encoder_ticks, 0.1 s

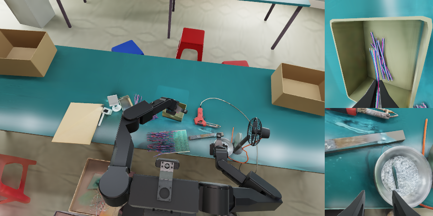R joints -14 59 46 -128 -38 -54 64, 350 -316 104, 57 -11 -82, 1 -99 14, 35. L joints 77 -3 -93 46 29 -44 -38, 609 -21 91, 39 -13 -91, -87 26 -42, 4. Camera -102 18 1269, 52 3 -86, 10 -99 2
1886,2722,2569,597,1616,1436,2772,35,2919,2016,986,2569,2379,1542,1613,4

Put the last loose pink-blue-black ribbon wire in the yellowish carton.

1886,2722,2569,597,1616,1436,2772,35,2900,2094,941,2423,2307,1551,1721,0
